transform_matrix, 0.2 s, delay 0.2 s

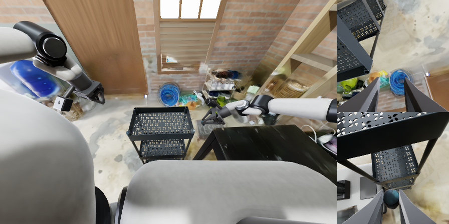R 416 -145 882, 0 72 -69, 98 -12 -12, 19. L 404 356 1032, 19 -7 -98, 36 93 0, 31. Base. Camera 64 61 1326, 69 -1 -73, 0 -100 2
right matrix: 0.175 0.985 0.004 0.416 0.683 -0.125 0.719 -0.145 0.709 -0.123 -0.695 0.882; gripper: 0.019
left matrix: -0.912 0.363 0.194 0.404 0.355 0.932 -0.074 0.356 -0.207 0.001 -0.978 1.032; gripper: 0.031
base: 0.000 0.000 0.000

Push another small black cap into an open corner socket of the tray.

right matrix: 0.037 0.999 -0.033 0.471 0.522 0.009 0.853 -0.100 0.852 -0.049 -0.521 0.934; gripper: 0.000
left matrix: -0.912 0.362 0.194 0.404 0.355 0.932 -0.074 0.356 -0.207 0.001 -0.978 1.032; gripper: 0.032
